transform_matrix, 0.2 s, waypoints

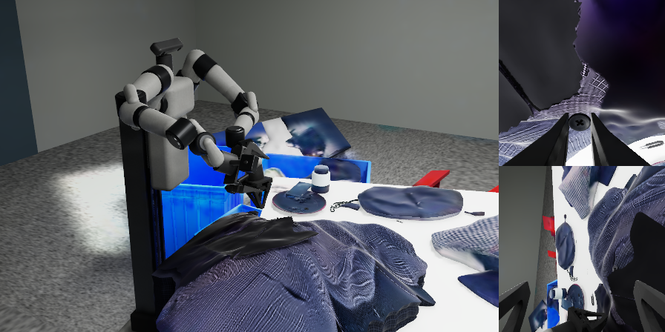R 506 -425 432, 68 61 -41, -4 -53 -85, 89. L 427 -207 235, 19 -4 -98, -82 55 -18, 18. Camera 923 -1648 927, -33 88 -34, 94 35 0
right matrix: 0.732 -0.035 0.680 0.506 -0.591 -0.528 0.609 -0.425 0.338 -0.848 -0.408 0.432; gripper: 0.089
left matrix: -0.545 -0.817 0.189 0.427 -0.835 0.549 -0.040 -0.207 -0.071 -0.180 -0.981 0.235; gripper: 0.018

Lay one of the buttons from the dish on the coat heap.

right matrix: 0.732 -0.036 0.681 0.506 -0.592 -0.529 0.608 -0.425 0.338 -0.848 -0.408 0.432
left matrix: -0.567 -0.800 0.197 0.424 -0.822 0.567 -0.062 -0.239 -0.062 -0.197 -0.978 0.227; gripper: 0.016
